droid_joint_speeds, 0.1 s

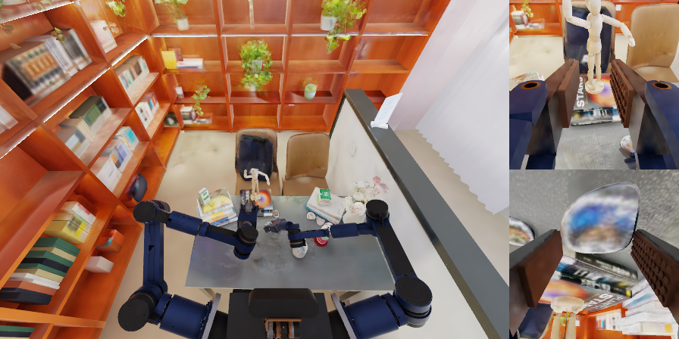R joints -14 73 -89 -134 -52 67, 490 -14 72, 43 31 -85, -59 81 0, 53. L joints -32 65 -111 124 -90 73, 463 93 383, 89 -6 -45, -7 -100 1, 25. Camera -75 57 1256, 66 1 -75, 0 -100 -2

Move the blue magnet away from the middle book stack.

[-0.15, 0.07, 0.11, -0.14, 0.04, 0.01, 0.34, 0.00, 0.00, 0.00, 0.00, 0.00, 0.00, 0.67]
